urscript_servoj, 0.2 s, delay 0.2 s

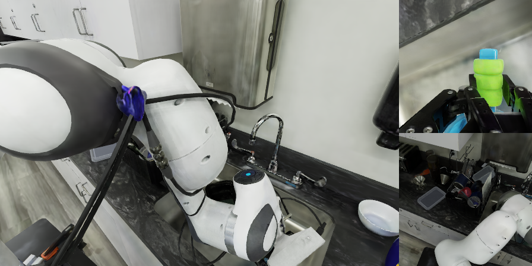R joints -45 45 -6 -111 -48 173 -57, 435 -498 -33, 9 -36 -93, -80 52 -28, 35. Camera 71 -457 597, 73 46 -51, 52 -85 -2
servoj([-0.7856, 0.7860, -0.1102, -1.9402, -0.8351, 3.0149, -1.0004])
rq_move(153)

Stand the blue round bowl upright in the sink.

servoj([-0.7821, 0.8257, -0.1133, -1.9117, -0.8453, 3.0471, -0.9643])
rq_move(254)
